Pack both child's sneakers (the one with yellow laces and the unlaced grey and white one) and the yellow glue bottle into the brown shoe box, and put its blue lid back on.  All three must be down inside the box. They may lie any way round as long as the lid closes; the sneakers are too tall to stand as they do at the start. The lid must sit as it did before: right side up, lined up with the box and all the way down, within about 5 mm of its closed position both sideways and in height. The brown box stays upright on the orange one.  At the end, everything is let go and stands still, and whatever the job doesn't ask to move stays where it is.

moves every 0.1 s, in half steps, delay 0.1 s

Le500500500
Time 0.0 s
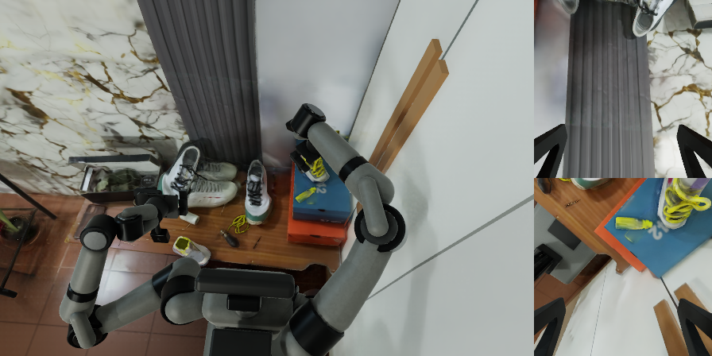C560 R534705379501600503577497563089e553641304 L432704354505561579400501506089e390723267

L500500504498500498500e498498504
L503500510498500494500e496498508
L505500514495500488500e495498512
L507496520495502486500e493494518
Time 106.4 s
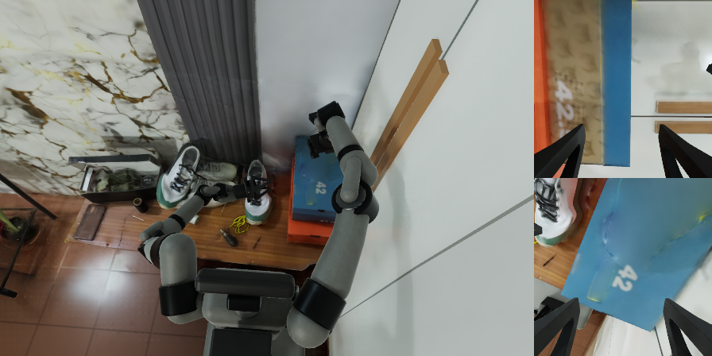C560 R547732406494599513593501536066e547658324 L504777399597500526500400500059e417738324

hold
hold
hold
hold
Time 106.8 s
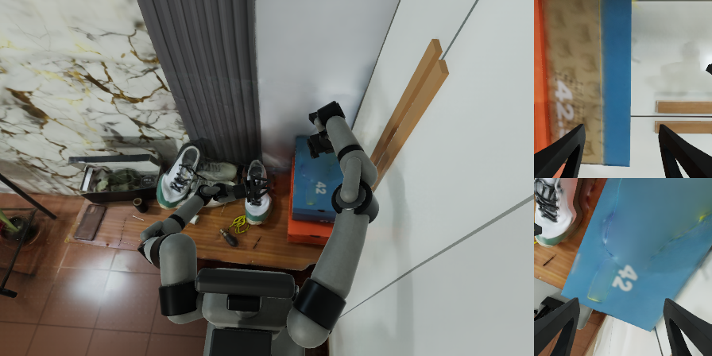C560 R547732406494599513593501536066e547658324 L504777399597500526500400500059e417738324

hold
hold
hold
hold
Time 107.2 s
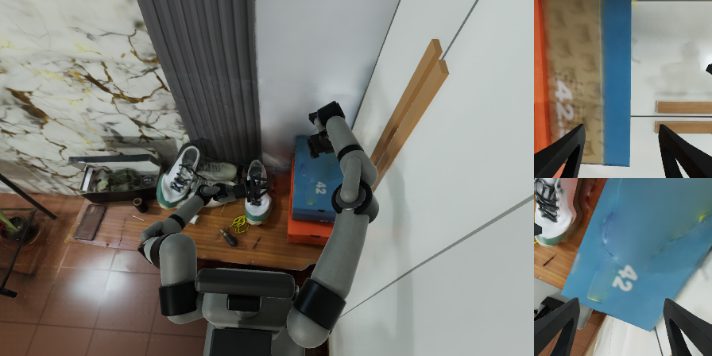C560 R547732406494599513593501536066e547658324 L504777399597500526500400500059e417738324

hold
hold
hold
hold
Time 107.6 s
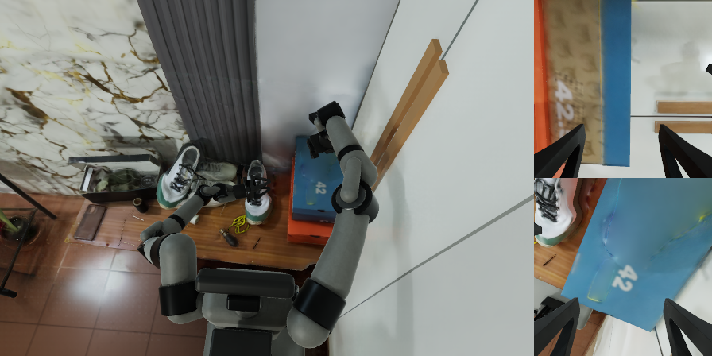C560 R547732406494599513593501536066e547658324 L504777399597500526500400500059e417738324

done
